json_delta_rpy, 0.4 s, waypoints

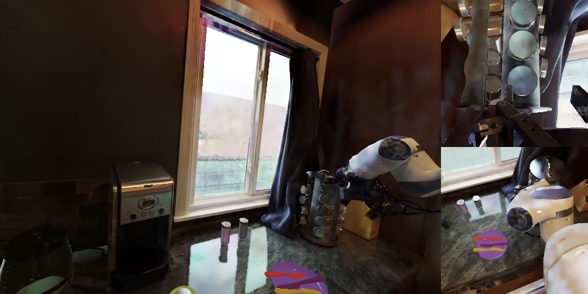R 441 -243 324, 67 -49 -56, 58 81 -1, 68. Camera 41 577 528, 86 -51 -10, -50 -86 8

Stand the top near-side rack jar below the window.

{"arm": {"position": {"x": 8.5, "y": -23.1, "z": -4.2}, "rotation": {"roll": 0.4, "pitch": -0.2, "yaw": 0.7}}}
